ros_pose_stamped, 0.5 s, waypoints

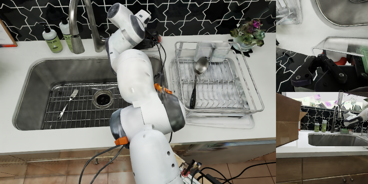R 574 -637 37, -21 -58 -79, 80 37 -48, 53. Camera 154 -13 741, 33 -40 -86, -76 -65 1
pose: {position: {x: 0.5742, y: -0.6367, z: 0.0369}, orientation: {x: 0.462, y: 0.824, z: -0.322, w: 0.053}}
gripper: {position: 0.0527}

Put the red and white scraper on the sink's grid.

pose: {position: {x: 0.5799, y: -0.6257, z: 0.0448}, orientation: {x: 0.592, y: 0.742, z: -0.292, w: 0.119}}
gripper: {position: 0.0249}
